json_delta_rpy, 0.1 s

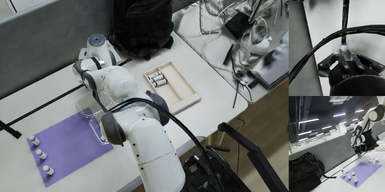R 816 -164 22, 24 0 -97, -97 3 -24, 22. Camera 37 102 1117, 41 -30 -86, -59 -81 0

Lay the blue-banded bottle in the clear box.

{"arm": {"position": {"x": -0.5, "y": -0.1, "z": 3.2}, "grip": 0.00}}
